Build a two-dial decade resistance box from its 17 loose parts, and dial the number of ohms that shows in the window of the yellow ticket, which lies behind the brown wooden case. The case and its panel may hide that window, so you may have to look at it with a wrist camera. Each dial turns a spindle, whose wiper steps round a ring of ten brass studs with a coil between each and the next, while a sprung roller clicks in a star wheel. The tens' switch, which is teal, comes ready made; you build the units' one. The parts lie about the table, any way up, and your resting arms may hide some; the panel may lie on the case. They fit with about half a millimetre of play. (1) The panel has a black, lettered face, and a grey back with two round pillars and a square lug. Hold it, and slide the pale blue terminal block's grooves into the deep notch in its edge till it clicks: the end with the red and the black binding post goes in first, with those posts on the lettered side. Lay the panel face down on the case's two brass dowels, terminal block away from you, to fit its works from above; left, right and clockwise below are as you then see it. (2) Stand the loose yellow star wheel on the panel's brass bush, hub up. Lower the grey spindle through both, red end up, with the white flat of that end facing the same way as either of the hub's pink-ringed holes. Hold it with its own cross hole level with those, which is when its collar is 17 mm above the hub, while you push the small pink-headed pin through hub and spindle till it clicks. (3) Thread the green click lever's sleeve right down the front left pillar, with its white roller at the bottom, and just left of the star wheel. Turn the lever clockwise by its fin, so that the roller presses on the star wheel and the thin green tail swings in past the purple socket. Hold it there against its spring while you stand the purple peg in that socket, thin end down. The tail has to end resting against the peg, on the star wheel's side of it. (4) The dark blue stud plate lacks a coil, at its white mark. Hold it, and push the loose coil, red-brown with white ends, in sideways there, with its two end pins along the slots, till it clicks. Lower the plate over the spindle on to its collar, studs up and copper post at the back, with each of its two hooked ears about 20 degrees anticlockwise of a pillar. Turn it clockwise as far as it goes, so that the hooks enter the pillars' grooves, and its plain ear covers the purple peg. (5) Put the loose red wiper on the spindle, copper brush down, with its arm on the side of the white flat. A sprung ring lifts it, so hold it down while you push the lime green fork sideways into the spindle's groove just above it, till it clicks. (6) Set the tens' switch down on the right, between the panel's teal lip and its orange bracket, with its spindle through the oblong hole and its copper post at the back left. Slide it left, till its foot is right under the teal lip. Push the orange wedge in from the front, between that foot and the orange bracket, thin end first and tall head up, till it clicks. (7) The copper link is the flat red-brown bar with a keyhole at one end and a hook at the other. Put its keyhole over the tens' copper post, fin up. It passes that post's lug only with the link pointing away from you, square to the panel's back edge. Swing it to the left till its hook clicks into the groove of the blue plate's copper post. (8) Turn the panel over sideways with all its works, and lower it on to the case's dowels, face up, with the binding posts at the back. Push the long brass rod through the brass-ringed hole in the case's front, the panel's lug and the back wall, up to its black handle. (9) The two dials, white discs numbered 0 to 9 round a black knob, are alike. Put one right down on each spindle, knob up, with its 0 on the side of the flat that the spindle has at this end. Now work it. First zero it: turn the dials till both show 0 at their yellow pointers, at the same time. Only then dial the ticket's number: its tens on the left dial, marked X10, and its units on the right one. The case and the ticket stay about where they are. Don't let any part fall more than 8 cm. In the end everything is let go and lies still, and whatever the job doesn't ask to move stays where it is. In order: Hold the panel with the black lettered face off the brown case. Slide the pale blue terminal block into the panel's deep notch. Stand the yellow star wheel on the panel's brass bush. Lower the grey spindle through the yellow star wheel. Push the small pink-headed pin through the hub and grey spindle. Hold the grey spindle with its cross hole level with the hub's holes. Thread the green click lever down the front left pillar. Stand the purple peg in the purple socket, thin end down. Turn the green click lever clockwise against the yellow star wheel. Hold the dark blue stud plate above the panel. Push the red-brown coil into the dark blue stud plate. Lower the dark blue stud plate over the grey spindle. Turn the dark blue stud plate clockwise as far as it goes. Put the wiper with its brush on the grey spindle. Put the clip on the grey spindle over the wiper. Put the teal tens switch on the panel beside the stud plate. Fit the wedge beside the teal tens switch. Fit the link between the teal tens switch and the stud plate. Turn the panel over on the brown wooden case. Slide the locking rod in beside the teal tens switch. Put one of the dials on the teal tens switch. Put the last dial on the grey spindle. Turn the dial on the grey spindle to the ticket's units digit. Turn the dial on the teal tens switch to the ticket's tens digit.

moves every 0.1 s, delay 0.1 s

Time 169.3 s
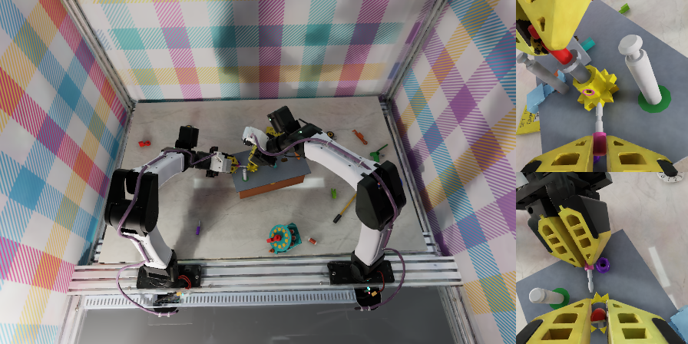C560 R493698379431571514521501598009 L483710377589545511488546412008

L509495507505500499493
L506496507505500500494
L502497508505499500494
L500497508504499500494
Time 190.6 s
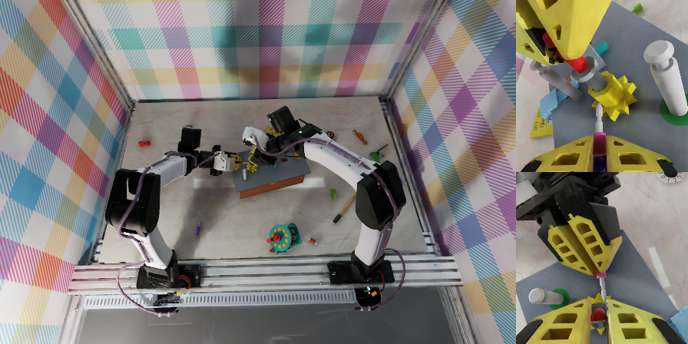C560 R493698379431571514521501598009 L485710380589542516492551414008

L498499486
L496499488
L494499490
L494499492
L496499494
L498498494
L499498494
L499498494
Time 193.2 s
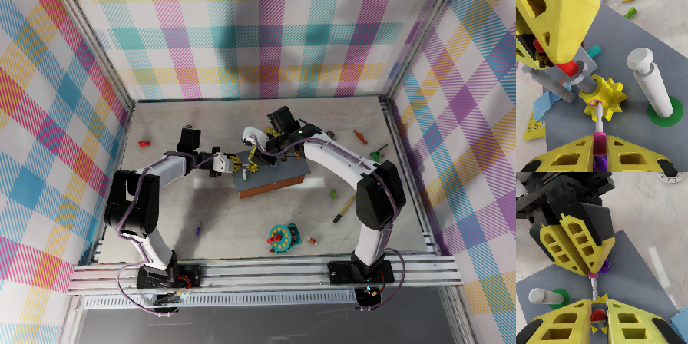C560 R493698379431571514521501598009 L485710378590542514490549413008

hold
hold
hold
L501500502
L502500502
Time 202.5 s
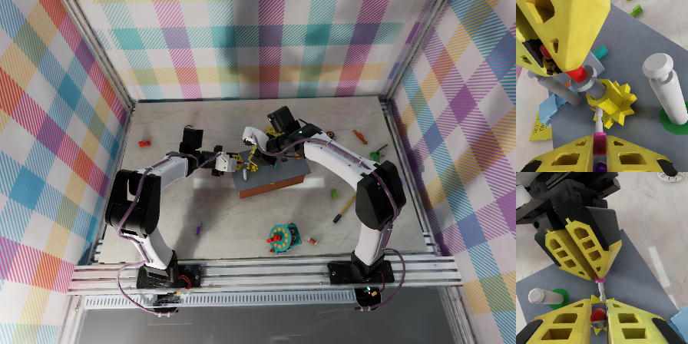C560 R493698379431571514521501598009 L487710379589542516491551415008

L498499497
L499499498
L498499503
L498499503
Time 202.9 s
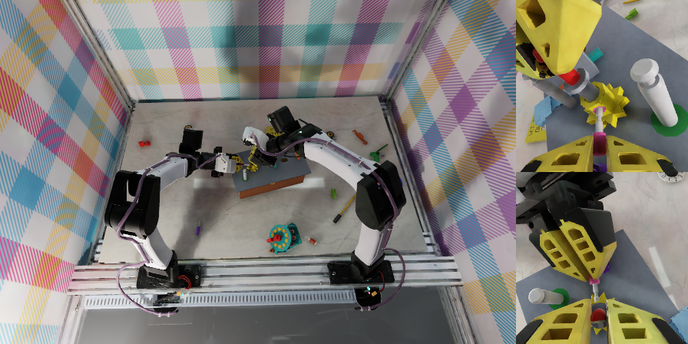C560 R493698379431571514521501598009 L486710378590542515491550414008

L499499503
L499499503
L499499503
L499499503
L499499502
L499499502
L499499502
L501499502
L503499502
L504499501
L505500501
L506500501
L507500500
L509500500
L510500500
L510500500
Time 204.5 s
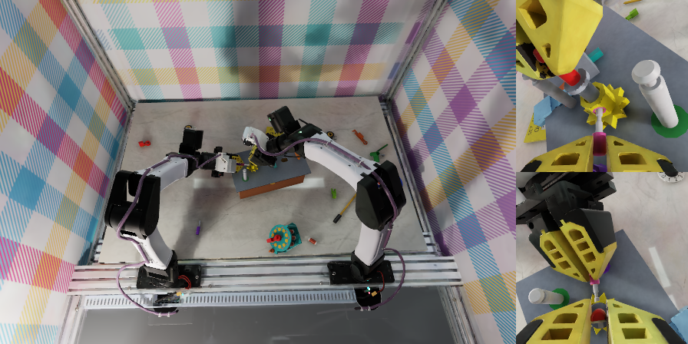C560 R493698379431571514521501598009 L487710378590542515491549413008

L510500500
L509500500
L509500499
L509500499
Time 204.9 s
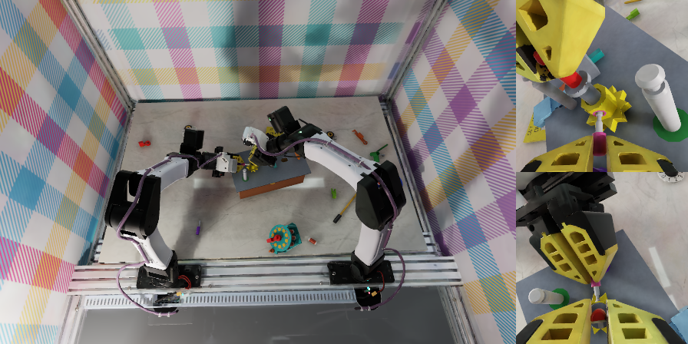C560 R493698379431571514521501598009 L487710378589542515492549413008

L508500499
L508500499
L507500499
L507500499
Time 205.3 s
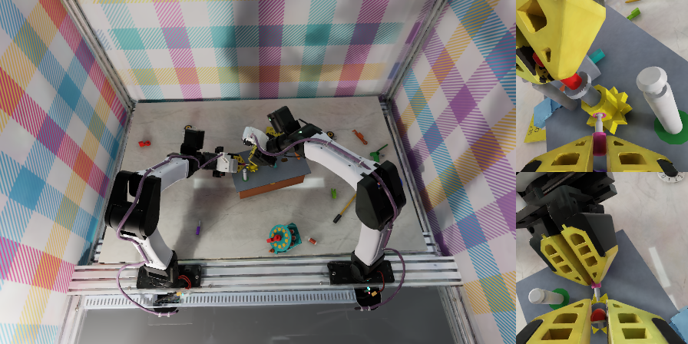C560 R493698379431571514521501598009 L488710378589542516492549413008

L503500500
hold
L498500500
L498500500
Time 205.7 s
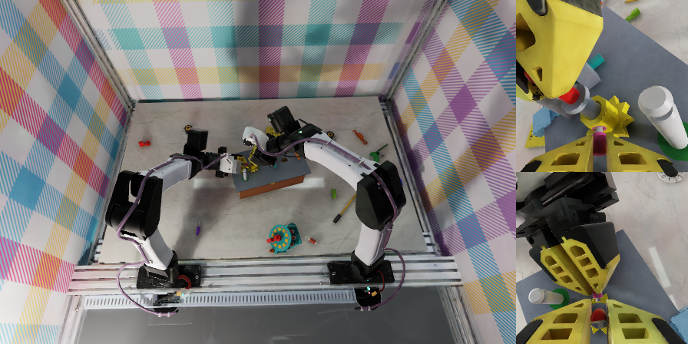C560 R493698379431571514520501598009 L490710378589543516491550414008

L498500500
L498500500
L498500500
L498500500
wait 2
L501500498
L503500498
L504500498
L504500498
L504500499
L505500499
L505500499
L505500499
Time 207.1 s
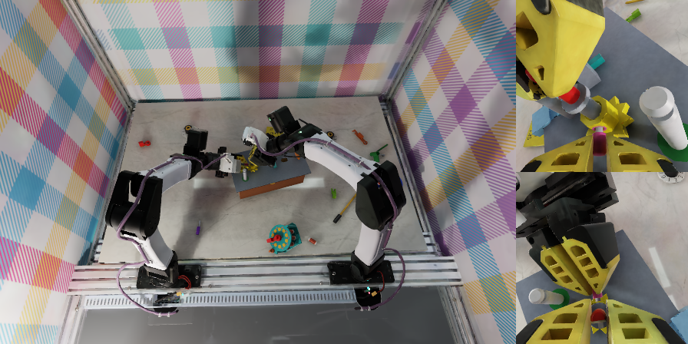C560 R493698379431571514520501598009 L490710378589542516492549413008

L505500499
L505500499
L505500499
L505500499
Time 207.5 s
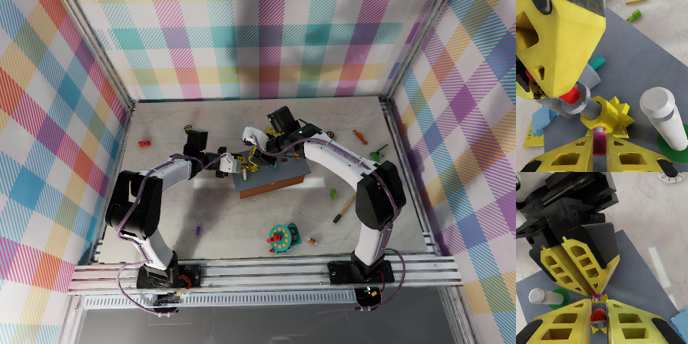C560 R493698379431571514520501598009 L490710378589542516492549413008

L504500499
L503500499
L503500499
L503500499
L503500499
L503500499
L502500499
L502500499
L502500499
L502500499
L502500499
L503500499
L504499499
L505498498501501499493
L506498498
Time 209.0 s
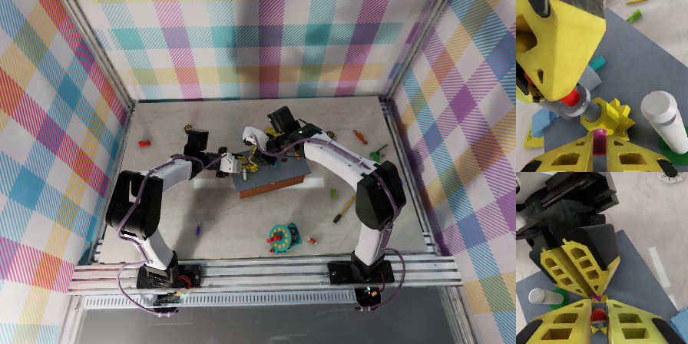C560 R493698379431571514521501598009 L491710378589542516492550414008

L505498498
L505497498500502498494
L505498498
L505497498
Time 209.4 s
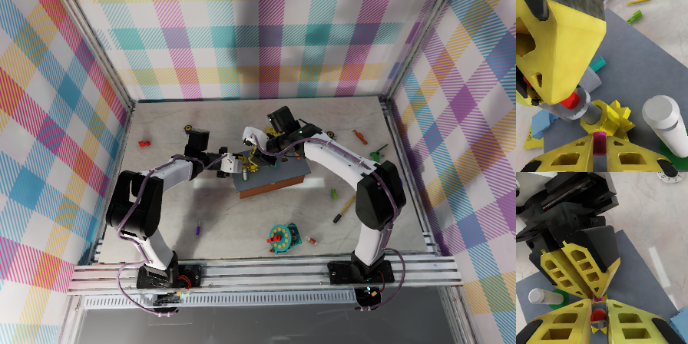C560 R493698379431571514521501598009 L491710378589542516493550413008

L505498498
L505497498
L505497498
L505498498
L505497498
L505498498
L505498498
L505497498
L505498498
L505497498
L505498498
L503499499501501499494
L500500500500500500493
R500500500500500500514 L500499500500500500514
R500500501500500500511 L500500500500500500510
R500500500500500500508 L500500500500500500507
L496501504
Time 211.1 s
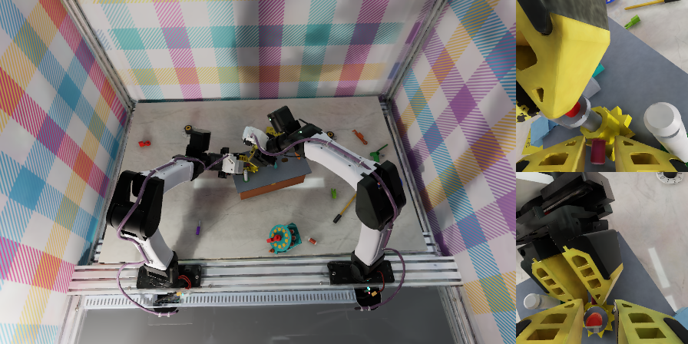C560 R493698379431571514521501598020 L492709377590541515491550414018

L495502504
L495502504
L495501504
L495501504
L495501504
R504498500 L492500504
R509495501 L488498503
R513490499 L481496502
R517485497 L477493500
R525481498499502498500 L471489499500497502500
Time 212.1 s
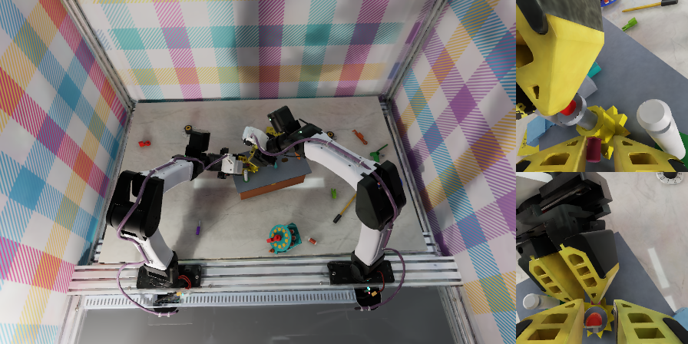C560 R493698379431571514520500598020 L491709376590541513491547412017

R531475500499503498500 L469484498500496503500
R537479509499506494504 L476482493497494505500
R541486519500510490500 L483484490494492506500
R540494522500511488500 L489488491492492507500
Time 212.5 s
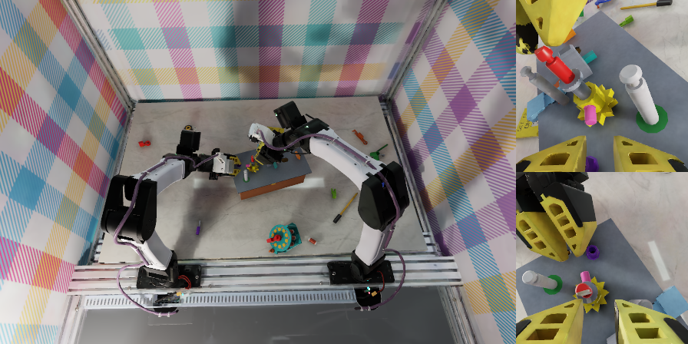C560 R500695382434573516524501597022 L485708374590542513493542410017

R541508520497512485505 L490494492489489508507
R542519519495512482505 L489499492486487510507
R542524519493512482500 L490500492486487510500
R546526519493512481505 L490500490486486511500
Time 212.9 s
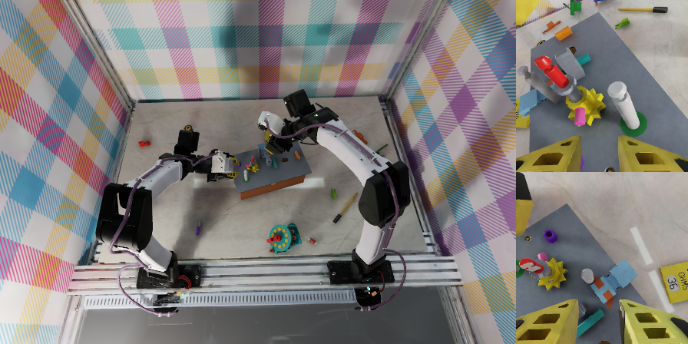C560 R509693391443579525535495594027 L484706370587547513497531405023

R548525517492512480505 L489501489485485511500
R547522515493511481500 L488501489486485511500
R549521514493511481500 L486503488486484511508
R552523511492511480500 L485505487486483512508
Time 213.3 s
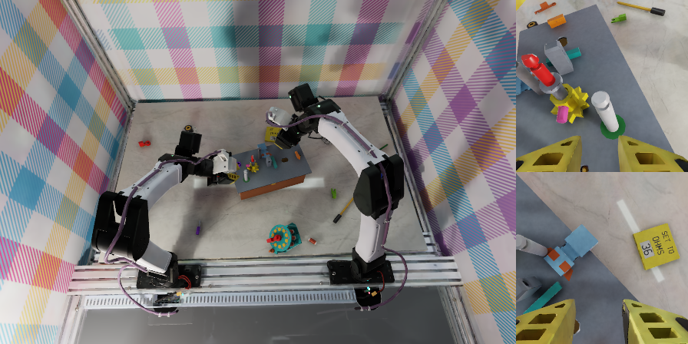C560 R520698399459586529544492589031 L484705366584553513504517402025

R551522509492511480500 L485506487486484512505
R553522507491511480509 L485505487487484512500
R555523505490511479509 L483506487487483512500
R554522504490510480500 L483506487487483512500
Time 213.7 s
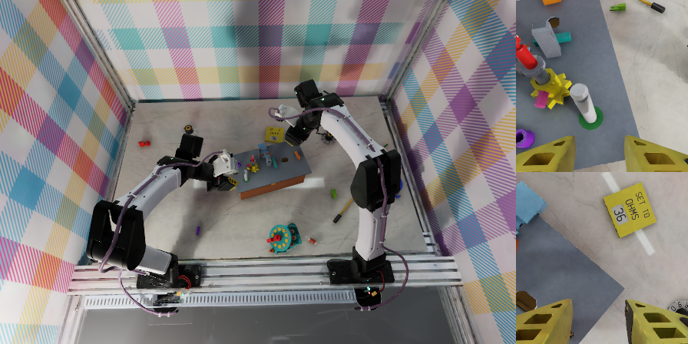C560 R531702404475592530552487584038 L483705362578561513514504401031

R556523501490510479500 L482507486487482512500
R557522498489510479500 L481508486488482513500
R556521497489509479500 L480508486489482513500
R558520496488509479500 L479508486489482513500
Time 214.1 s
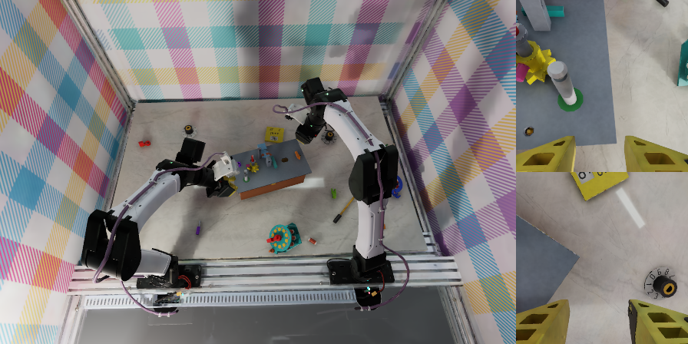C560 R544706409492596528558481579040 L482707357572568514526491404031

R560521494488509479500 L478508486489481513500
R559520492488509479500 L477509486490482513500
R559520490487508479500 L476510486491481513500
R559519489486508479500 L475510486491481513500
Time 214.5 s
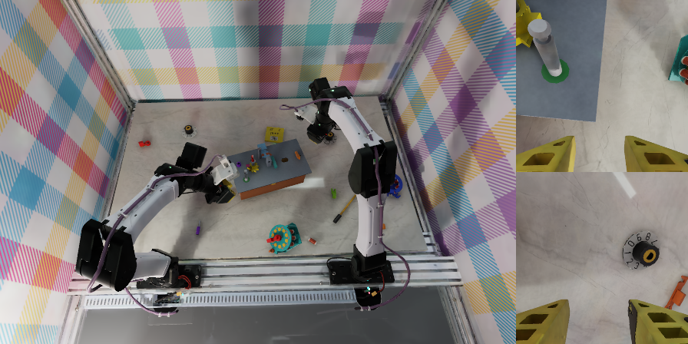C560 R560712412512597522562475574040 L479708351565575514541481411031

R558519488486507479500 L475511486492481513500
R560519485485507478500 L475511487492480513500
R560518483484506478500 L474512487493480513500
R558516482484506479500 L473511488493480513500
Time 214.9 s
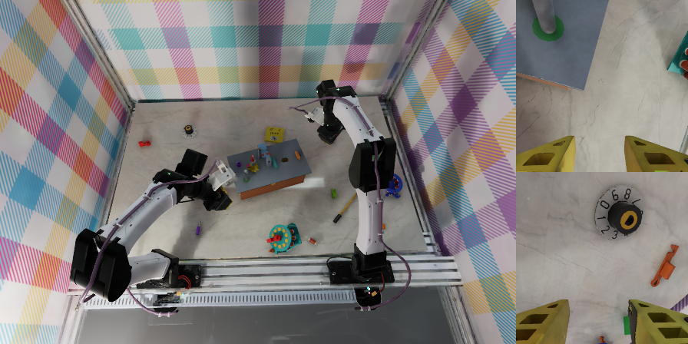C560 R572717413526595516563471572040 L476711346558580514553476419031

R559515481484506479500 L471512487494479514500
R559513478483506478500 L469513486494478515500
R553511479484505480500 L471512488495480514500
R551509478483504481500 L468514488495477515500
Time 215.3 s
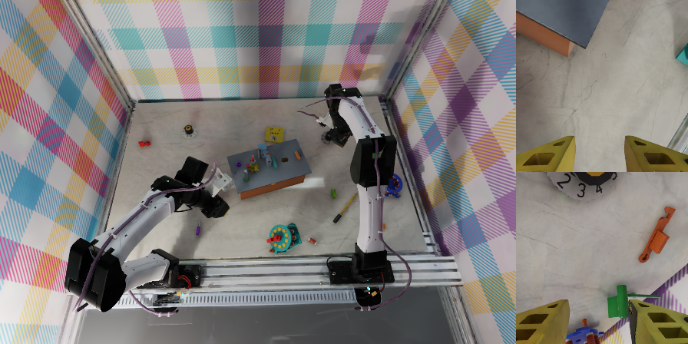C560 R588722413544590506563465570040 L472714340548586514568473432031

R550508477483503481500 L465516487495475516500
R547506476483503482500 L461519484496472517500
R545506476482503483500 L458519484497471517500
R538504477483502485500 L458518486499471517500
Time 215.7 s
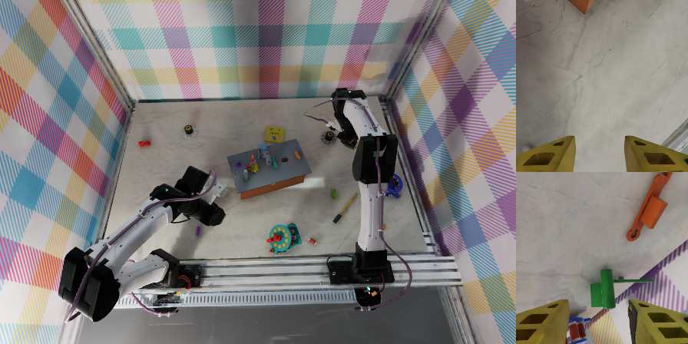C560 R598724412553585499561462570040 L467719334538591515581474447031

R533503477484502487500 L459516489500472517500
R525500478485501490500 L467510495501479514500
R519499480487500492500 L468508497502480514500
R514499481488500493500 L469508498503482513500
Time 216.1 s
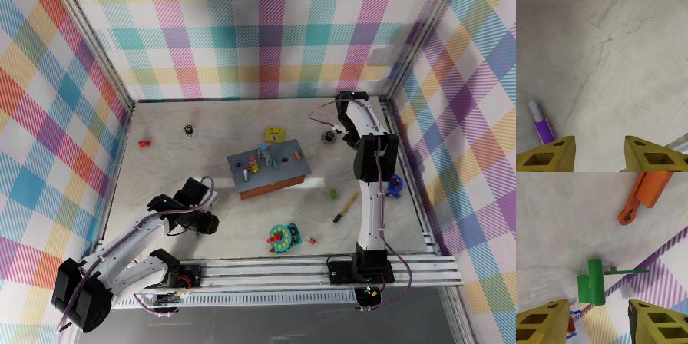C560 R604726411560580494560461570040 L461723329527595516592480466031

R512500481488500494500 L471507498504485512500
R512500481488500495500 L471506499504486512500
R511500481488500495500 L473504500505487511500
R510501482489500496500 L474504500505488511500
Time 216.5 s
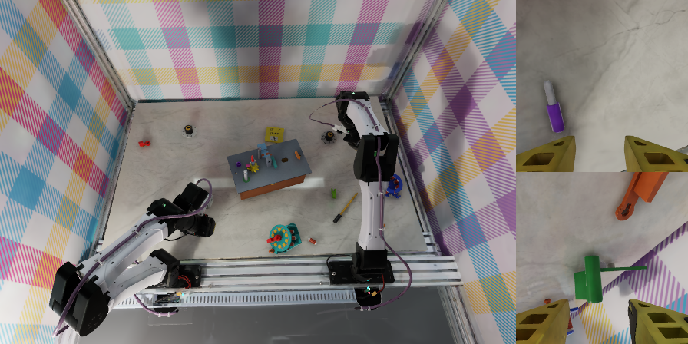C560 R605725410561579493558461571040 L457726327520596518596484477031

R507500485491500497500 L475503500505489511500
R504500489494500498500 L475503500505489511500
R501500493496500499500 L476503501505490511500
R500501496 L475503501505490510500
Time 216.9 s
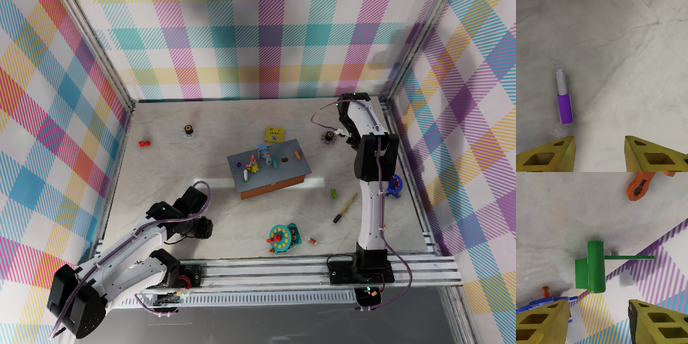C560 R608725407564576488557464573040 L455727326516597519598487485031

R499502498 L475502502505491510500
R499502499 L478501503505492510500
L480500504505494509500
L481499504505495509500
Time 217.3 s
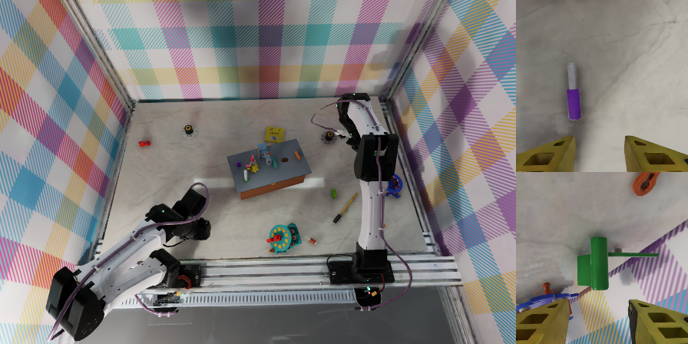C560 R608725406564575486557465574040 L453728325513597521599489490031

L482499504504496508500
L482499504504497508500
L483499504505497508500
L485499504504498508500
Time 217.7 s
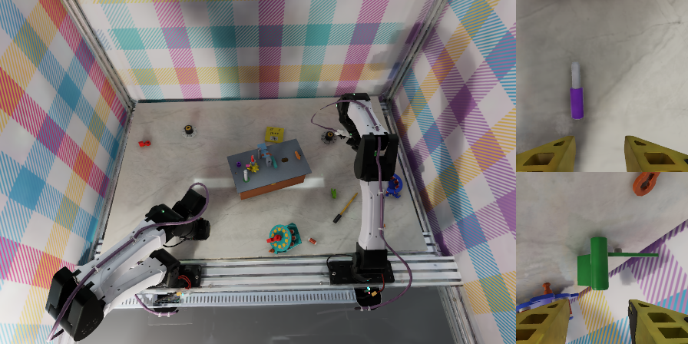C560 R608725406564575486557465574040 L452728325512597521599490491031

L487500504503498507500
L491500503502499505500
L495500502502499503500
L497500502
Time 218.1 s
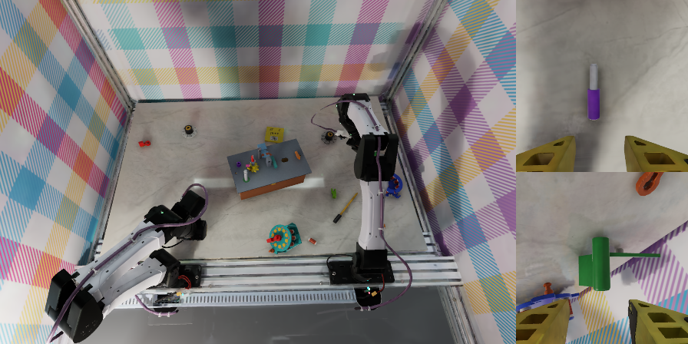C560 R608726406564575486557465574040 L449728326506597524600496493031

hold
hold
hold
hold
